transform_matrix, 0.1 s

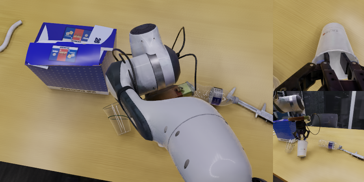R 457 181 95, -42 -30 -86, -56 83 -1, 27. Camera 219 216 989, 33 7 -94, 21 -98 0
matrix: -0.712 -0.565 -0.417 0.457 -0.478 0.825 -0.301 0.181 0.514 -0.015 -0.858 0.095; gripper: 0.027

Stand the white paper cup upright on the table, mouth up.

matrix: -0.720 -0.551 -0.421 0.420 -0.478 0.834 -0.274 0.165 0.503 0.004 -0.864 0.104
